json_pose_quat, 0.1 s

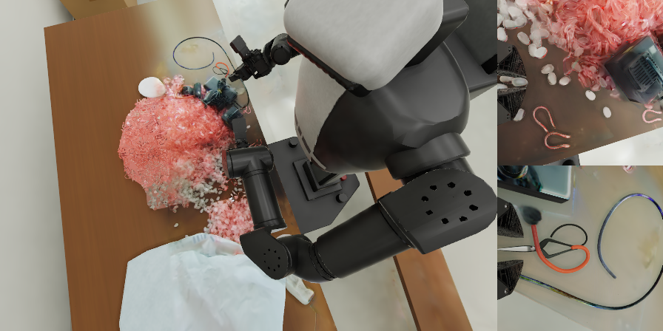R 146 -534 13, 36 -53 -77, -83 -56 0, 25. L 227 -134 38, -8 -41 -91, -98 19 0, 10. Camera 299 184 943, -9 -27 -96, -95 31 0
{"right": {"position": [0.146, -0.534, 0.013], "rotation": [0.160, 0.830, -0.441, 0.302], "gripper": 0.025}, "left": {"position": [0.227, -0.134, 0.038], "rotation": [0.166, 0.620, -0.755, 0.136], "gripper": 0.010}}

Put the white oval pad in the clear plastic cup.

{"right": {"position": [0.146, -0.534, 0.020], "rotation": [0.160, 0.830, -0.442, 0.301], "gripper": 0.026}, "left": {"position": [0.225, -0.130, 0.039], "rotation": [0.163, 0.618, -0.758, 0.134], "gripper": 0.000}}
